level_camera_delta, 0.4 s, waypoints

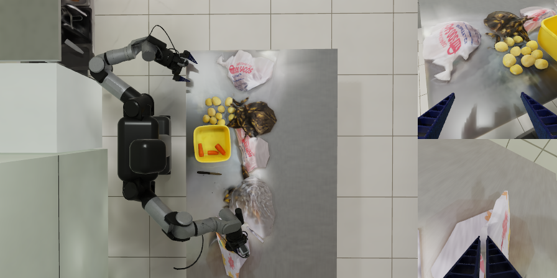R 132 1838 -647, 23 54 -81, -86 -27 -42, 10. L -120 1833 342, 77 56 -32, -38 -2 -93, 103. Camera 1993, -2 100 -1, 100 2 0

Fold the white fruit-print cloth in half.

R541533513499494506490
